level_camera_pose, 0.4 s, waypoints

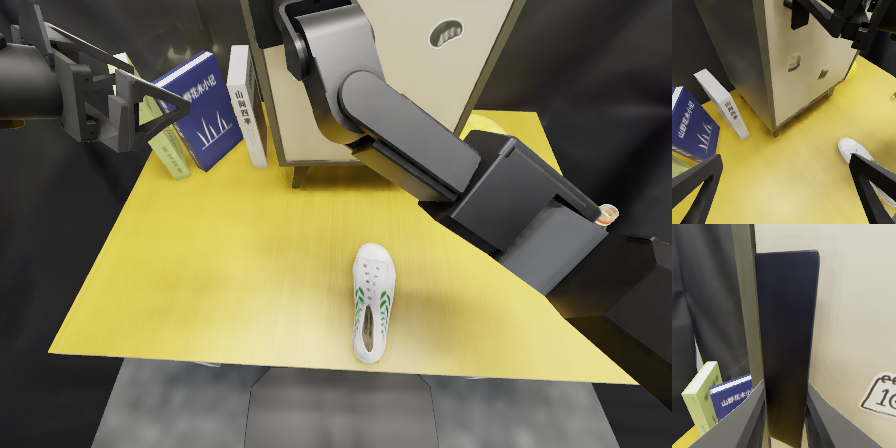R -75 159 433, -42 0 91, 91 0 42, 27. L -205 214 295, 52 53 67, 80 -1 -61, 99. Base. Camera 651, 1 87 50, 100 -1 0
R481540358458500591591500542027 L449554324552553567580499439099 B500500500

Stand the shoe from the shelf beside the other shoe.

R485540342442500581581501558000 L449554324552553567579500439099
